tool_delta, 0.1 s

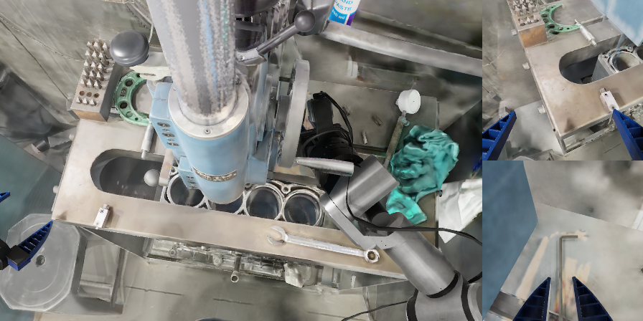R 144 852 369, -16 64 75, 98 0 22, 22. L -405 763 147, 45 57 69, 85 -2 -53, 102. Camera 878, 0 95 31, 100 0 0

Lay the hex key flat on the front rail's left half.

R499500505500500500499
